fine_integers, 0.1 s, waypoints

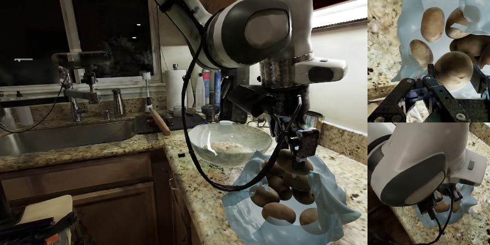R 601 -149 150, 18 -9 -98, 44 90 0, 51. Camera 226 -359 361, 45 84 -31, 88 -48 -3
60109,-14915,15029,6693,28637,-715,5133

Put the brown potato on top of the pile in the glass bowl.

60493,-13742,16341,6818,28631,-783,1126
